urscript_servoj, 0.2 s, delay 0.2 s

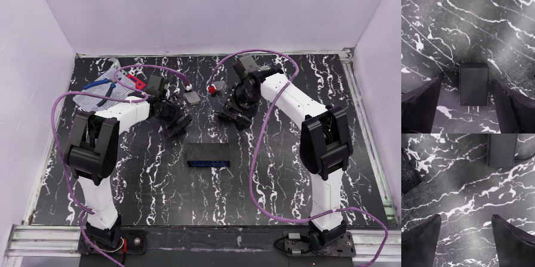R joints 26 118 100 -57 -15 -41, 380 -93 87, 11 33 -94, 94 -35 -1, 61. L joints -18 111 72 -24 23 38, 393 128 32, 28 -50 -82, -88 -47 -1, 61. Camera -171 13 959, 50 3 -87, 1 -100 -3
servoj([0.4614, 2.0643, 1.7491, -0.9924, -0.2538, -0.7082]) # right
rq_move(73) # right
servoj([-0.3100, 1.9358, 1.2638, -0.4262, 0.3928, 0.6651]) # left
rq_move(73) # left

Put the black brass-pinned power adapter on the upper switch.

rq_move(75) # right
servoj([-0.3084, 1.9387, 1.2369, -0.4264, 0.3987, 0.6802]) # left
rq_move(87) # left
